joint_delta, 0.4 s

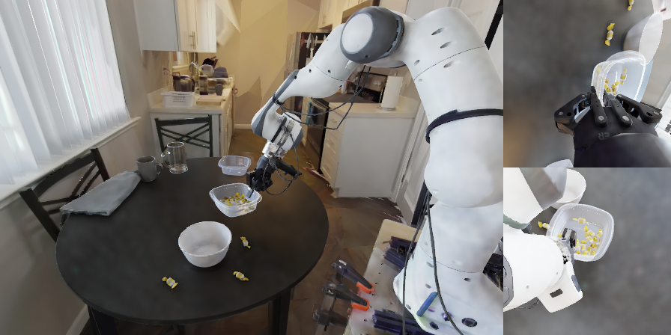R joints -28 37 8 -112 45 141 -34, 592 -131 91, 20 47 -86, 34 79 51, 17. Camera 118 559 594, 52 -75 -42, -82 -58 2

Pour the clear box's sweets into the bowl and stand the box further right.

R502502499506499498502499
